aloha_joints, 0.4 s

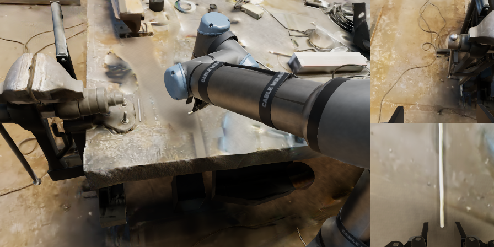R joints -75 -109 -105 -56 90 89, 580 -293 43, 0 1 -100, -96 -27 0, 36. L joints -43 -53 -111 -85 70 41, 374 379 375, 48 1 -88, 2 -100 0, 88. Camera 75 -2 712, 52 -29 -80, -30 -94 15
[-0.758, -0.927, -1.935, -1.481, 1.224, 0.722, 1.00, -1.308, -1.898, -1.826, -0.985, 1.579, 1.550, 0.41]

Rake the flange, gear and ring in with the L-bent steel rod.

[-0.758, -0.927, -1.935, -1.481, 1.224, 0.722, 1.00, -1.312, -1.912, -1.845, -0.953, 1.579, 1.546, 0.23]
